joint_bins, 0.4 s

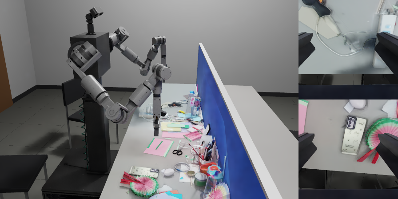R joints 133 -53 -88 -96 50 136 24, 409 -454 246, -1 -1 -100, 11 -99 1, 74. L joints 49 68 -82 -111 -48 138 -51, 409 469 269, 4 -1 -100, 0 -100 1, 74. Camera 504 -1778 917, -9 93 -34, 100 10 0

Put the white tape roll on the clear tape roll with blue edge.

161 104 71 167 124 92 91 255 129 128 128 127 128 128 128 255
